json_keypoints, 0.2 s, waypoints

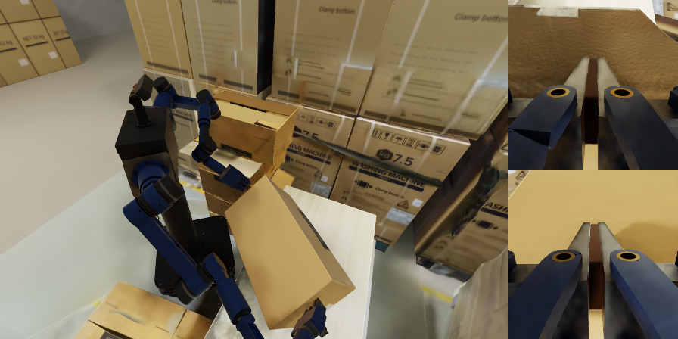R 472 -731 303, 56 50 -65, -70 -12 -70, 0. L 383 -167 297, 71 -16 -69, 71 17 69, 0. Camera 195 -957 1150, 18 73 -66, 97 -24 0
{"right": {"points": [404.6, -791.6, 381.4, 479.4, -729.9, 310.0, 465.3, -732.3, 296.0]}, "left": {"points": [298.2, -148.1, 379.9, 390.1, -165.8, 304.1, 376.0, -169.2, 290.4]}}

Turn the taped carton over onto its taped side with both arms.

{"right": {"points": [419.5, -790.0, 380.2, 492.7, -726.1, 309.1, 478.6, -728.6, 295.1]}, "left": {"points": [310.5, -144.2, 378.6, 402.5, -164.4, 303.6, 388.3, -167.8, 289.8]}}
